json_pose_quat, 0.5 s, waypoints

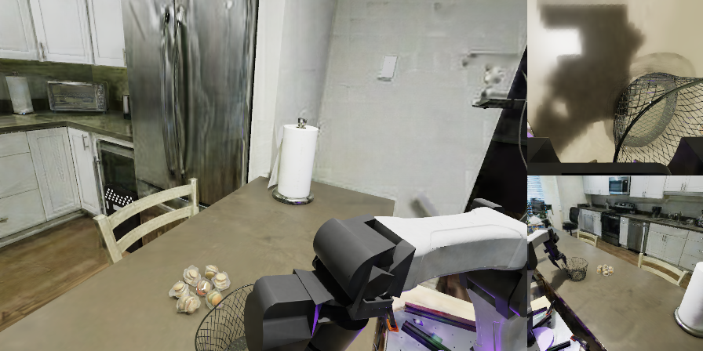R 320 237 100, 26 -7 -96, 96 -8 26, 40. Camera 254 533 499, 43 -83 -35, -88 -48 7
{"arm": {"position": [0.320, 0.237, 0.100], "rotation": [0.113, 0.732, 0.668, 0.073], "gripper": 0.040}}

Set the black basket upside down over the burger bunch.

{"arm": {"position": [0.320, 0.231, 0.092], "rotation": [0.111, 0.735, 0.667, 0.056], "gripper": 0.005}}
